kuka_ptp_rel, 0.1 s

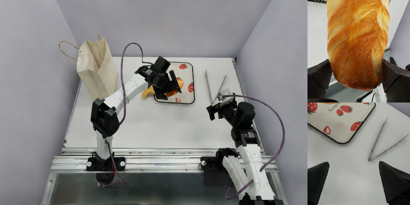R joints 0 32 33 -21 -19 -23, 256 -265 211, 88 32 -34, 42 -87 27, 87. L joints -40 109 107 -54 14 -58, 315 -50 213, 25 -53 -81, 16 -80 58, 76. Camera -168 64 963, 50 -1 -87, -1 -100 1

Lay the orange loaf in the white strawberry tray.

R: PTP_REL {A1 0.33, A2 -0.03, A3 0.00, A4 -0.05, A5 0.06, A6 0.09}
R: GRIP(87.0)
L: PTP_REL {A1 -0.69, A2 1.69, A3 1.11, A4 0.50, A5 -2.16, A6 1.31}
L: GRIP(35.3)
